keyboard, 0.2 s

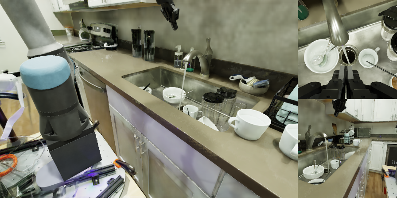R 115 33 729, 43 87 25, 37 8 -93, 1. Camera 350, 0 50 87, 100 0 0

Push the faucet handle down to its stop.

> d36 f1 w29 i2 q5 l7 x1
